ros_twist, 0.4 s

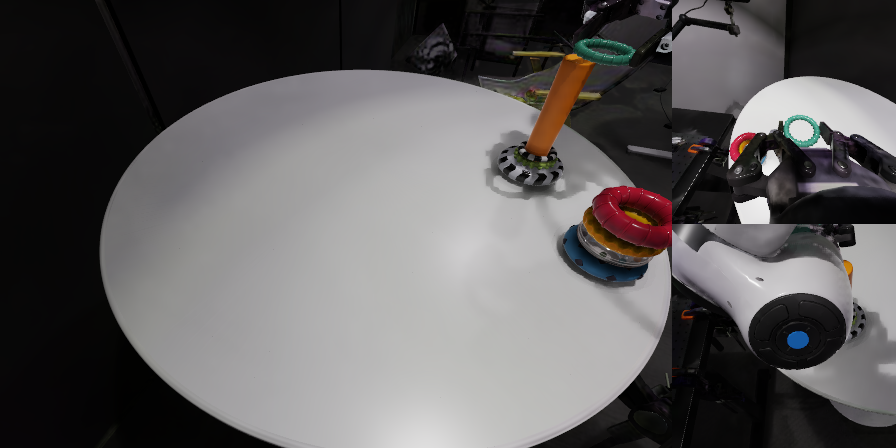R 520 63 231, -7 86 -50, 100 10 2, 65. Camera 282 515 359, 63 -28 -72, -42 -91 -1

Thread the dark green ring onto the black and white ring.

twist: {linear: {x: 0.073, y: -0.091, z: -0.021}, angular: {x: 0.00, y: 0.00, z: -0.18}}
gripper: {position: 0.045}
